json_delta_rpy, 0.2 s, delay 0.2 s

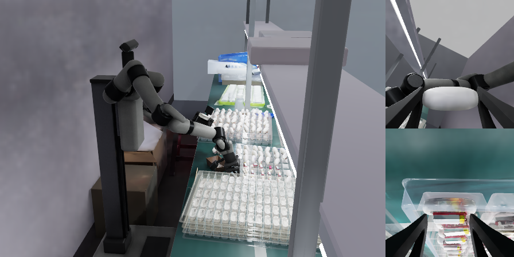R 544 -158 32, 38 -3 -92, 7 100 0, 46. L 363 51 268, 17 -73 66, -90 16 41, 58. Camera 496 -1753 859, -10 93 -34, 99 11 0

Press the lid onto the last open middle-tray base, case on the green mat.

{"right": {"position": {"x": 0.4, "y": 0.3, "z": -0.4}, "grip": 0.30}, "left": {"grip": 0.59}}
